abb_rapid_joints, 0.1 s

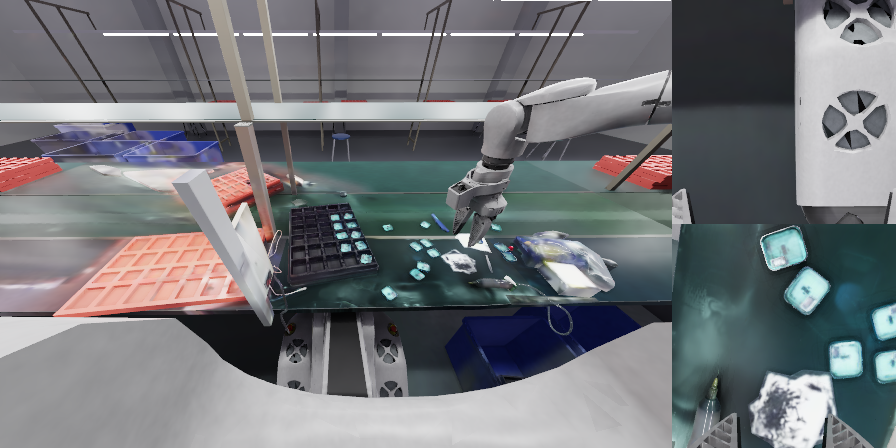R joints 49 -68 -144 -115 7 -25 74, 208 -377 161, 4 -14 -99, 97 26 0, 51. L joints 151 1 -9 -121 -1 33 -8, -176 288 -242, 37 0 -93, 0 -100 0, 118. Base. Camera -229 24 564, 78 0 -63, 0 -100 0
T_ROB_R: MoveAbsJ [49.5,-68.0,-144.3,-115.3,7.2,-25.0,74.3], vmax, fine, tool0;
T_ROB_R: g_MoveTo 51.2;
T_ROB_L: MoveAbsJ [151.0,0.9,-8.6,-121.1,-0.7,32.9,-8.2], vmax, fine, tool0;
T_ROB_L: g_MoveTo 118.4;
Set_base [0.0,0.0,0.0];

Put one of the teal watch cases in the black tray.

T_ROB_R: g_MoveTo 50.5;
Set_base [8.4,6.0,0.0];
